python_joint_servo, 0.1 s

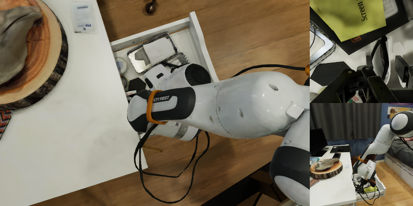R joints 9 55 17 -111 59 172 -91, 517 271 -113, 6 40 -91, -79 58 21, 38. Camera 426 294 1004, 9 -5 -99, -51 -86 0
arm.servo_j([0.164, 0.956, 0.301, -1.936, 1.033, 3.006, -1.590])
arm.gripper.move(0.038)

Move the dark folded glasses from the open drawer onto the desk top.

arm.servo_j([0.185, 0.954, 0.282, -1.933, 1.020, 2.994, -1.572])
arm.gripper.move(0.000)
